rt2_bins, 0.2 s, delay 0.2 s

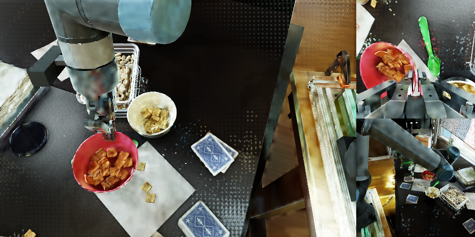R 566 -18 119, -3 38 -93, 4 -92 -38, 7. Camera 417 169 553, 3 -46 -89, -100 -7 0

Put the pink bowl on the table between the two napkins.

0 136 154 116 129 128 139 234
